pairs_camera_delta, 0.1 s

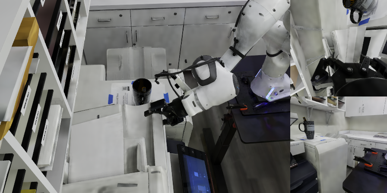R 24 90 1048, -81 38 44, 58 49 65, 88. Camera 1055, 0 -62 -78

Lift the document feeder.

position x=-26 y=-38 z=-47 rotation rx=+0.0 ry=-2.8 rz=+2.2
